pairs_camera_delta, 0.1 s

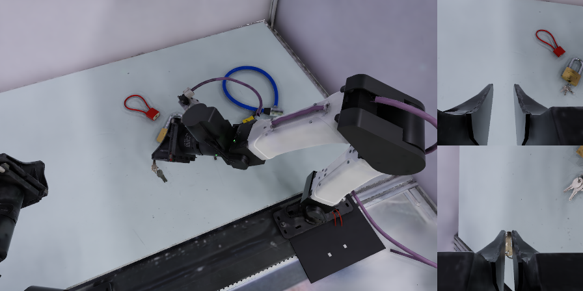R -150 21 675, -83 -6 56, 55 12 83, 6. L -360 41 522, -27 -67 69, 93 -36 2, 22. Camera 700, -1 -51 -86

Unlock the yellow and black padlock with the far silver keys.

R: position x=-11 y=-35 z=-10 rotation rx=-2.7 ry=-5.9 rz=+12.1 grip=-6 | L: position x=+31 y=-19 z=+14 rotation rx=+0.1 ry=+4.5 rz=+7.5 grip=-1
